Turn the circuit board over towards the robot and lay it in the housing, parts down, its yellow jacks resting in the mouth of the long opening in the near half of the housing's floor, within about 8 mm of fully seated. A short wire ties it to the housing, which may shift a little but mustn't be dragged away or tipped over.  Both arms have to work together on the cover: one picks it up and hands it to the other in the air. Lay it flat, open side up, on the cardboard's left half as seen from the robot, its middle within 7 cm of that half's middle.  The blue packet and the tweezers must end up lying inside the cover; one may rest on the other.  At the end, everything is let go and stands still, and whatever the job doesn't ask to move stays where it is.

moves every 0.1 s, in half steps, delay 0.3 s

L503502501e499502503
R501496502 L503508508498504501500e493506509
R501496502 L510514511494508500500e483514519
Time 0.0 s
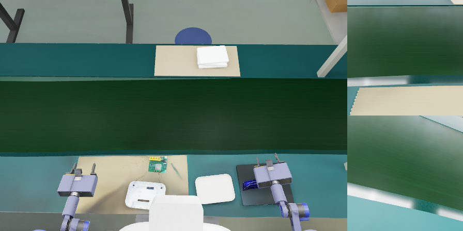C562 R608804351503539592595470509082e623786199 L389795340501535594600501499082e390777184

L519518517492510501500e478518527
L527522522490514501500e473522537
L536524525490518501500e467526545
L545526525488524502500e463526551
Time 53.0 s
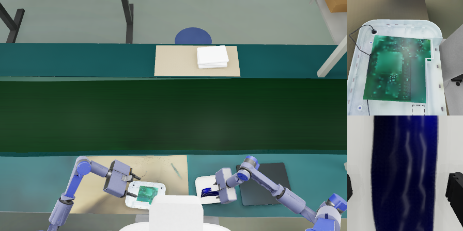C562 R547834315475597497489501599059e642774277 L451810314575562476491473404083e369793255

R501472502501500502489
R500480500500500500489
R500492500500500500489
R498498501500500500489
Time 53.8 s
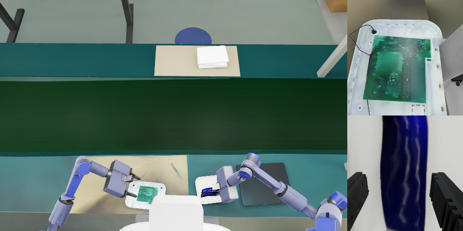C562 R548827315474597497489501599036e643773279 L451810314575562476491473404083e369793255

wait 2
R500504523499500504500e499498504
R503514577498498511500e498494513
R509516618498500520500e495492521
R509508599500504517500e497494516
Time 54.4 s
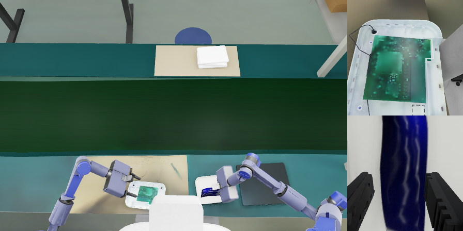C562 R547828316474596496489501599031e643772280 L451810314575562476491473404083e369793255

R504502543498504507500e496496508
R499498509
hold
hold
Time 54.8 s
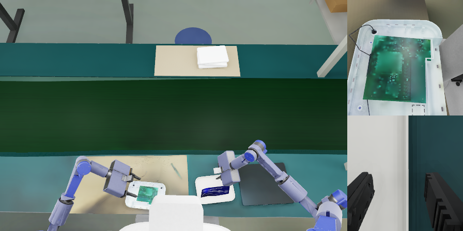C562 R549830335464593496490500599031e642771283 L451810314575562476491473404083e369793255

hold
R497512499
R493524498
R493520498
R496518499
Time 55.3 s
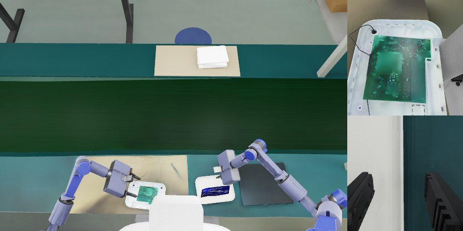C562 R549830336463593496490501600031e642771283 L451810314575562476491473404083e369793255

R498524501
R497516499
R499508498
R500510500
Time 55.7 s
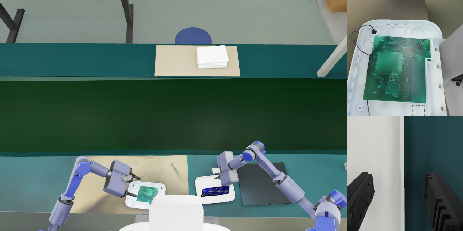C562 R548835335463593495490501599031e641773282 L451810314575562476491473404083e369793255

R500506500500498500469
R500500500500498500469
R500500500500500500483
hold
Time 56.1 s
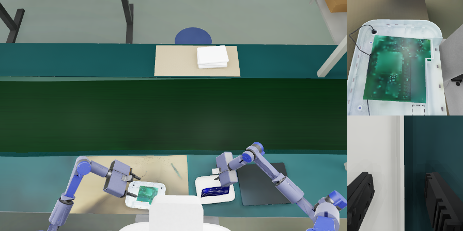C562 R548837335463593495490501599024e640773281 L451810314575562476491473404083e369793255

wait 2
R500488500
R500476500
R498472501
R498472501
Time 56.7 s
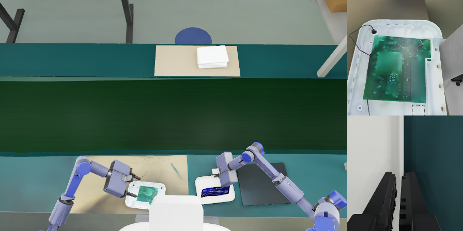C562 R548837335463593495489501599004e640773282 L451810314575562476491473404083e369793255

R501472502
R501472502
R500472500
R500478500
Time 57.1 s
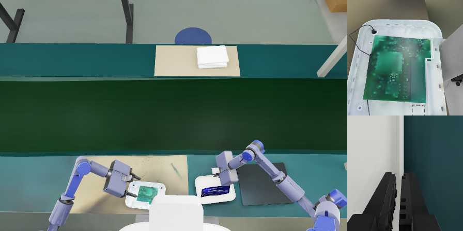C562 R547831335463593495489501599004e641772283 L451810314575562476491473404083e369793255

R501490502
hold
hold
hold
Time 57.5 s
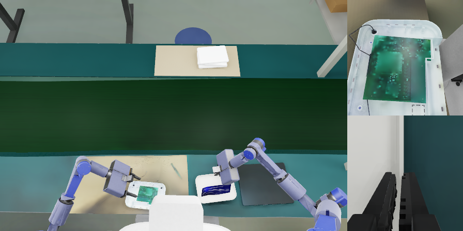C562 R547826335463593495489501599004e641771285 L451810314575562476491473404083e369793255

R482486521503504501498e482500517
R438446572503510501498e435494563
R389394613501514502498e381478609
R358358617501516502498e351454626
R365358587500512500498e359440606
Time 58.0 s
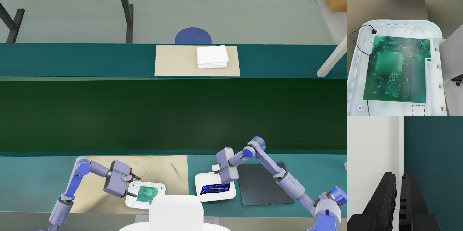C562 R545824339464593496492501600004e637769289 L451810314575562476491473404083e369793255

R406398547e403450568
R459458516e462478526
R492492503
hold
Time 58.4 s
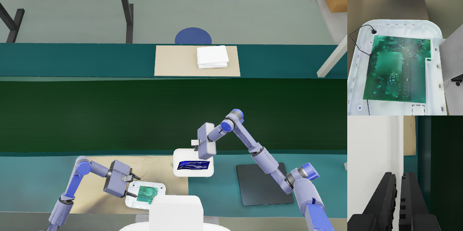C562 R518797360463593500502501600004e612762310 L451810314575562476491473404083e369793255

hold
hold
L514490510501500502500e513500519
L557464535504502505500e544500561
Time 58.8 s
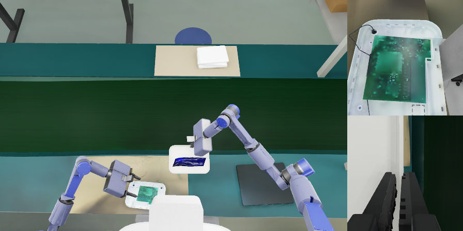C562 R515794361462593500502500600004e607759312 L451810314575562476491473404083e370793257

L607426564510502509500e585494612
L646384580517502513500e619474649
L660356578523500517500e637446662
L661336563529498517500e641420656
L645340539531496515500e629406629
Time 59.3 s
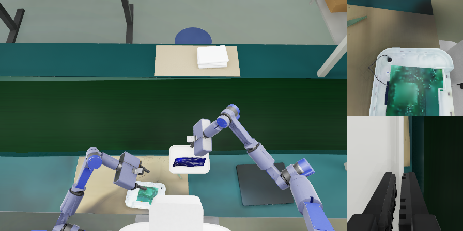C562 R515794361462593500502500600004e607759312 L467799323571567478493476403083e382791271

L612364518527496510500e604414593
L564416507519498506500e563442552
L523466500510500503500e524476519
L504494499
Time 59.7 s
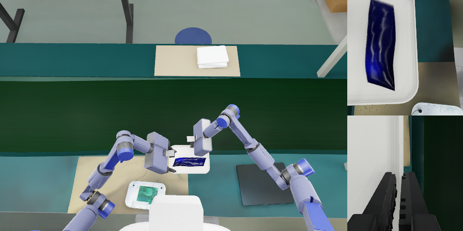C562 R515794361462593500502500600004e607759312 L498768334562578494498494400083e408777300

hold
hold
hold
L504534499500498500500e479516488
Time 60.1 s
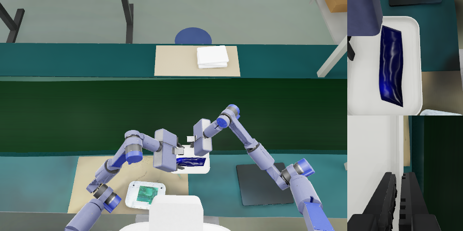C562 R515794361462593500502500600004e607759312 L504761335560580499498500400083e414771305

L507610485504496501500e433548460
L505670458505498502500e399566434
L498644452e415552438
L495564474e462522469
L498514494
hold
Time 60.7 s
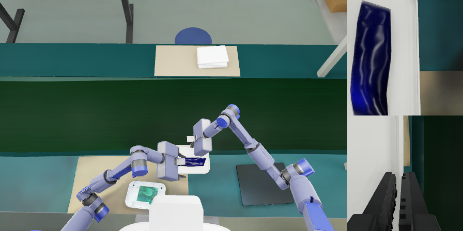C562 R515794361462593500502500600004e607759312 L505784330560580502500503400083e402778298

hold
hold
L502504499502500499460
L506510500502500499460
L508512499500500500473
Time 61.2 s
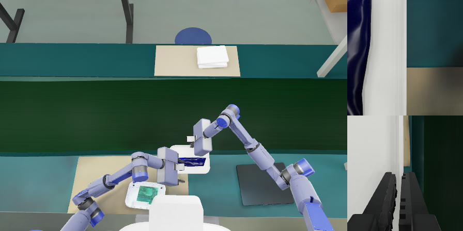C562 R515794361462593500502500600004e607759312 L505789328559580502500503400083e398781295

L508508499500500500489
L506508500500500500495
L504508501500502500485
L504506501500502500486
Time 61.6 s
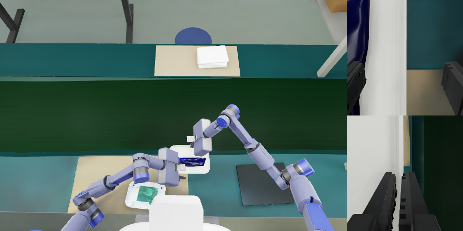C562 R515794361462593500502500600004e607759312 L506791328560580503500504400046e398781294

L506506500500500500493
L506506498
L504506499
L504506501
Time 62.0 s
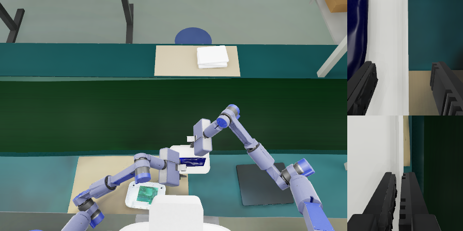C562 R515794361462593500502500600004e607759312 L507792328560580503499504400032e399782294

L504506501
L504506499
L504506499
L504506501
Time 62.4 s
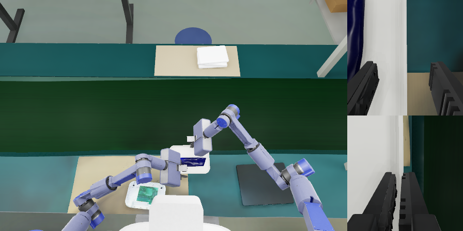C562 R515794361462593500502500600004e607759312 L508793328560580502499504400031e399782293

L504506501
L504506501
L502504499500500500469
L502500499500500500469
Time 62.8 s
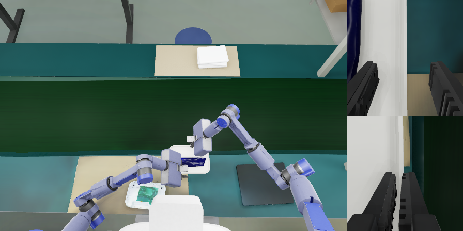C562 R515794361462593500502500600004e607759312 L509795328560580502499504400031e400782293

L502500499500500500482
hold
hold
hold
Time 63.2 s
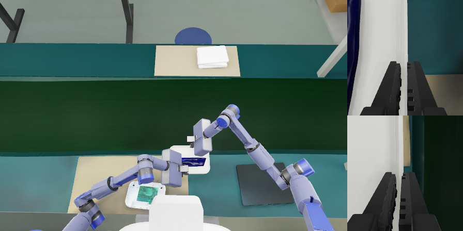C562 R515794361463593500502500600004e607759312 L509795328560580503499504400003e400782293

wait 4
R500500500500500500528
R500500500500502500528
R500500500500500500517
hold
hold
hold
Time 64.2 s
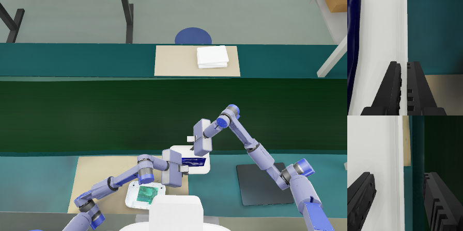C562 R515794361463593500502501600030e607759312 L509795328560580503499504400003e400782293

hold
R504488501
R509478501
R510474499
R510474499
R511474501
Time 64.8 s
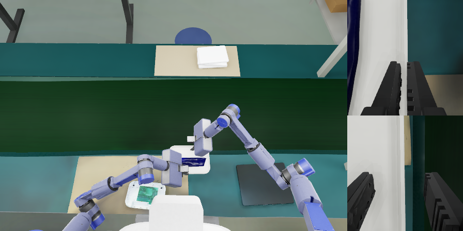C562 R516793361463593500502501600030e608759313 L510795328560580503499504400003e400782293

R511474501
R511474501
R507480502
R503492501
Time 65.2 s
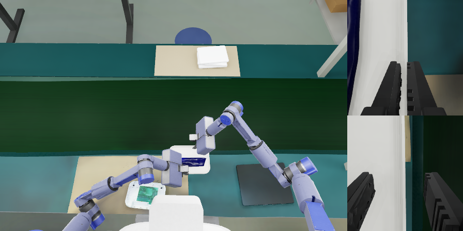C562 R518787361463593500501501600030e609757314 L510795328560580503499504400003e400782293

hold
hold
hold
L490504501e494504494
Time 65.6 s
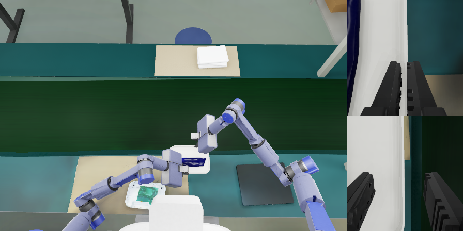C562 R519784361463593500502500600030e609755315 L510795328560580503499504400003e399783292

L462514507495500498497e478514478
L426528513490498497497e457526456
L392542512490498495497e441536434
L359556509489496493497e425538412
L329566500487494494497e413534395
L307568487490494497497e408526382
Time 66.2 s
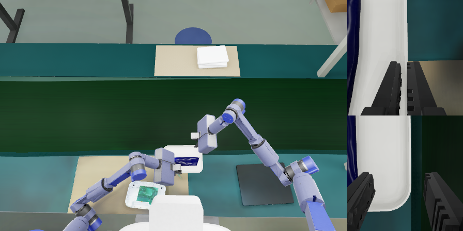C562 R519784361463593500502500600030e609755315 L498799330561579500499500400003e393786285

L293566470495496498497e407514371
L284558456498496501497e407500367
L286546445501496504497e411486372
L303530439504498505497e421476381
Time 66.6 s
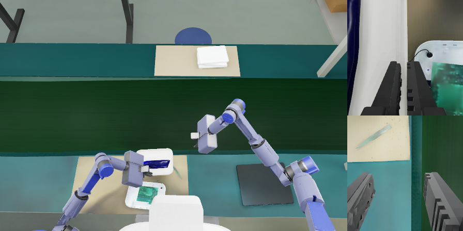C562 R519784361463593500502500600030e609755315 L460812329565576496501494400003e375792263

L323518436505498507497e432468395
L355508442505500507497e445468413
L393502454503500508497e459472438
L440498472e477482465
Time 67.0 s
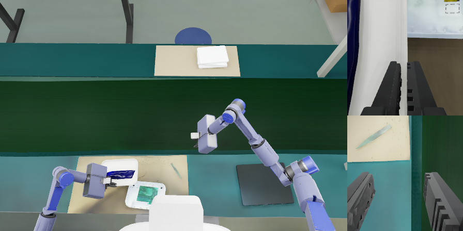C562 R519784361463593500502500600030e609755315 L421820319564577498502496400003e359790240

L479500488e491492486
hold
hold
hold
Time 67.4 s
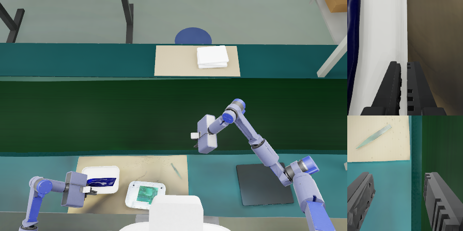C562 R519784361463593500502500600030e609755315 L398821310560580500502499400003e350785226

hold
L500512500
L500524500
L500528500
L500526500
L500526500
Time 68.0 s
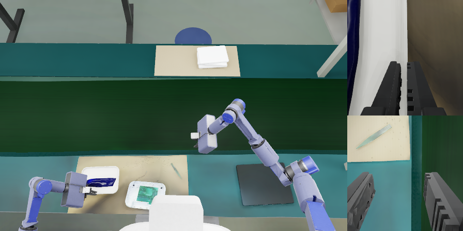C562 R519784361463593500502500600030e609755315 L398822310560580501502500400003e350785226

L500528500
L500526500
L499526498
L500528500
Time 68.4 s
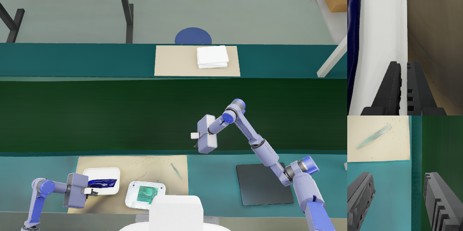C562 R519784361463593500502500600030e609755315 L397828310560580501502499400003e351785224

L502520499
L500512500
L500510500
L500506500502502499527
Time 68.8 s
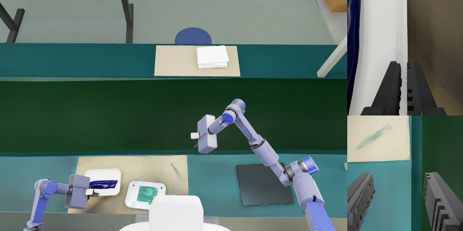C562 R519784361463593500502500600030e609755315 L397834310560580501502499400003e353785223

L500502500502502499527
L500500500500500500517
hold
hold
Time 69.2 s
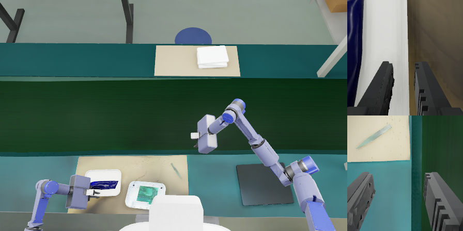C562 R519784361463593500502500600030e609755315 L398835310560580501501500400020e353786223

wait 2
L496490499
L489478499
L487474500
L491480499
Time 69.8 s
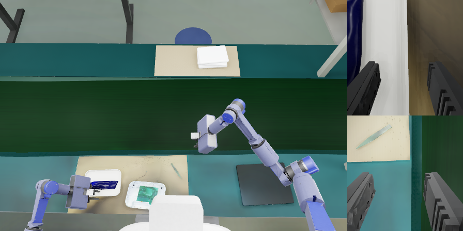C562 R519784361463593500502500600030e609755315 L398835310560580501501500400029e353786223

L494478500500500500540
L494474502500500500540
L494472502500500500529
L496472499500500500513
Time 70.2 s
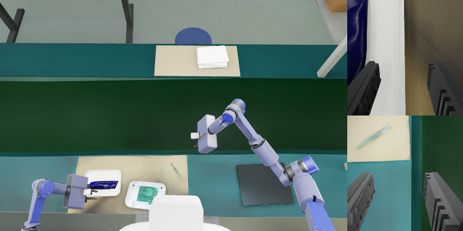C562 R519784361463593500502500600030e609755315 L396831309560580500501500400036e351785223

L496474499
L496474499
L496486501
hold
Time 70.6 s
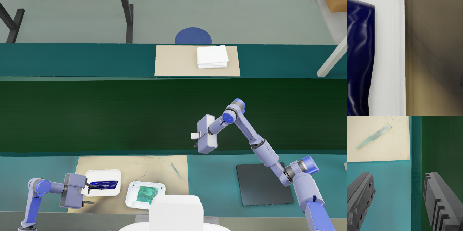C562 R519784361463593500502500600030e609755315 L395825309560580500501499400071e350784224

hold
hold
R514500497501504502500e514508493
R549504487498508507500e550524472
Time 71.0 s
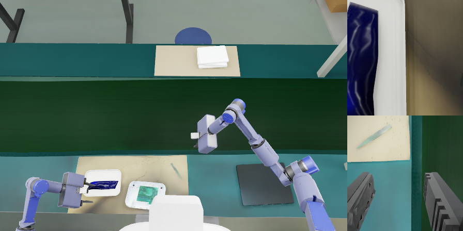C562 R519784361463593500502500600030e611756314 L394822310560580500501500400072e349784225

R590508473498514511500e590538448
R623512457498518511500e619542423
R641514436498518507500e632534405
R638512421501514502500e632518397
R621510416503510497500e616502402
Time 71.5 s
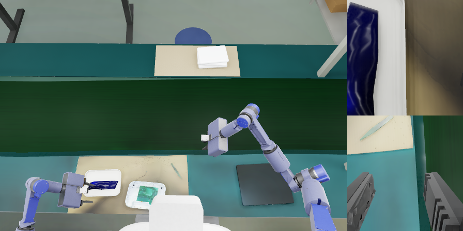C562 R533784357457590502509502600030e623760307 L394822310560580500501500400072e349784225

R595510425502506493500e591490422
R553506450500502494500e552490454
R521502482e519496483
R505500496
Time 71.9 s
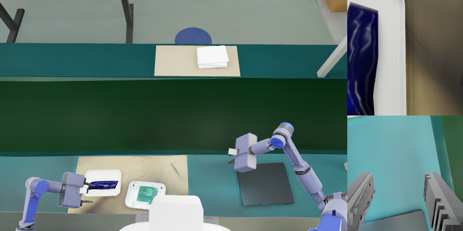C562 R560786340457590507519501598030e648764288 L394822310560580500501500400072e349784225

hold
hold
hold
L507500502e501502504
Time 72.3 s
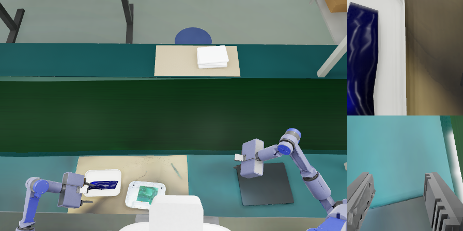C562 R564786336458591508520501598030e654763283 L394822310560580500501500400072e349784225

L529500511501504497500e508508516
L558498522502510493500e514514535
L588494533502514489500e521518554
L611490540502518487500e529522570
L631484543504522488500e536522587
L648478542506526487500e543518599
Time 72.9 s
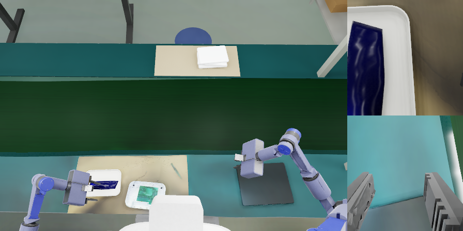C562 R564786336458591508520501598030e654763283 L403822313563578498496501400072e351785231

L661470537505530490500e548510615
L666464533506534492500e553500628
L665460525509536495500e559488634
L664460515511538501500e565476638
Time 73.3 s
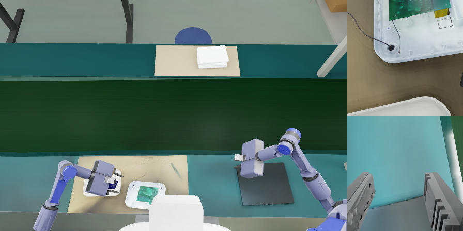C562 R564786336458591508520501598030e654763283 L432818321569572488478504402072e359789250

L654462506513538506500e567460640
L640466500515538512500e573446638
L620476497517536518500e574434629
L602486496518534521500e573422619
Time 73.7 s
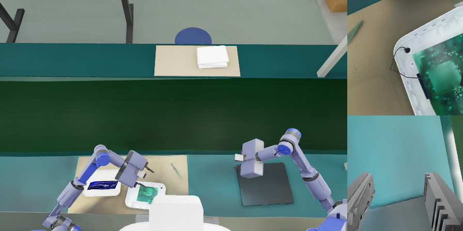C562 R564786336458591508520501598030e654763283 L468811325564572473453510412072e372786278

L583496501521530523500e572414609
L561504511522526526500e569408595
L542508517524522528500e569406582
L528512526525518529500e563406567
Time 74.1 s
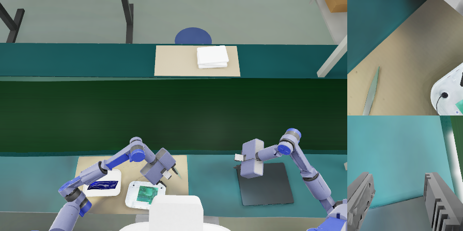C562 R564786336458591508520501598030e654763283 L492808323545583468430511430072e387771305

L516512535524514528500e559412554
L506508540523510524500e548420541
L499506540520506521500e540430531
L494504538517504518500e533442522
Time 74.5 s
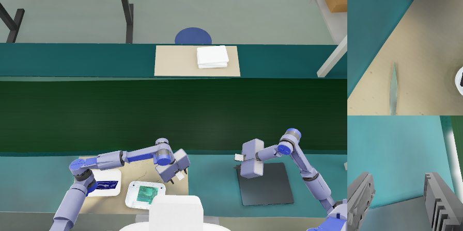C562 R564786336458591508520501598030e654763283 L500811327522595478418505443072e401752321

L495502529513504512500e524460513
L498500518508502506500e513478506
L500500506e503492503
hold
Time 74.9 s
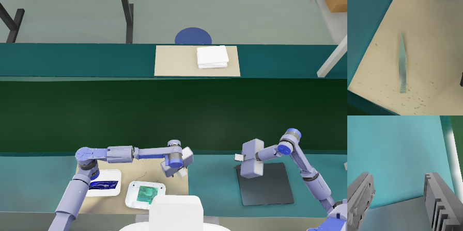C562 R564786336458591508520501598030e654763283 L500812335506599490415500447072e409739328

hold
hold
hold
L493540517e500516494
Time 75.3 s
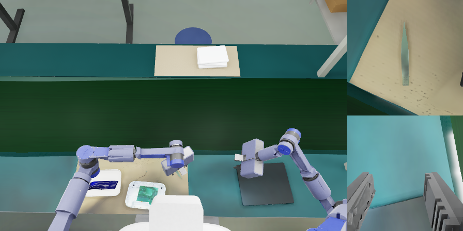C562 R564786336458591508520501598030e654763283 L500813337505600493415500447072e411737328

L475614549500496500500e495546480
L465630550e495552479
L479566520e498526488
L496514501
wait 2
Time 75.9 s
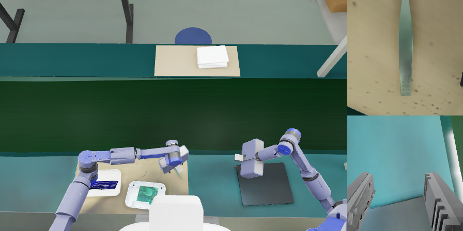C562 R564786336458591508520501598030e654763283 L495831344505600493416500446072e410744325

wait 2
L500506500500500500460
L500512500500500500460
L500512500500500500468
L500510500500500500485
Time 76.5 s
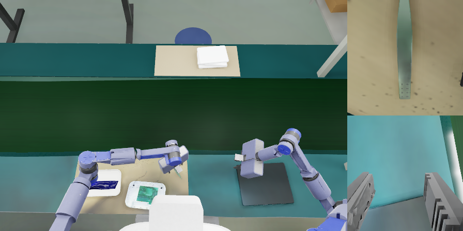C562 R564786336458591508520501598030e654763283 L495832345505600493416500446065e410744325

L500510500500500500493
L500508500
L500508500
L500508500
